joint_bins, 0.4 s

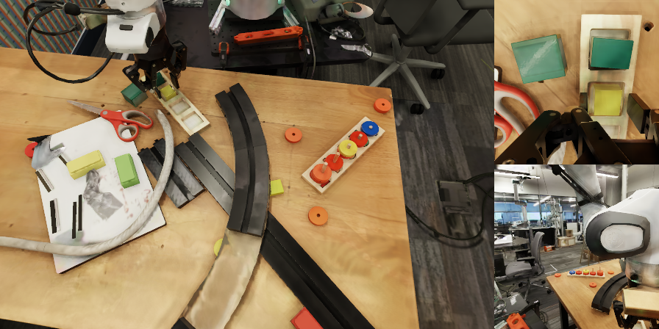R joints -6 7 -25 -155 11 161 -78, 340 -221 28, 0 0 -100, -59 81 0, 40. Camera 805 -63 535, -45 3 -89, 5 100 0

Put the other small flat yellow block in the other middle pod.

130 92 119 126 88 101 190 122
